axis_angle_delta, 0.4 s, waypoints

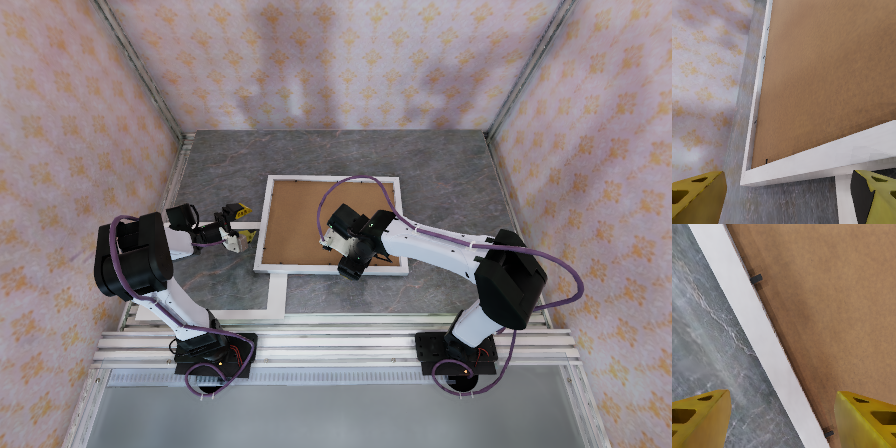R 207 -45 77, 13 16 -98, 89 -44 5, 50. L 339 253 70, 52 -81 -29, -52 -3 -86, 64. Camera -112 3 852, 49 0 -87, 0 -100 0

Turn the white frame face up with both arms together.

right position: 0.2 2.7 -1.2; rotation: 0.05 0.11 0.99 24.1; gripper: 5.1
left position: -2.5 0.7 2.3; rotation: -0.02 -0.99 -0.13 14.0; gripper: 6.4
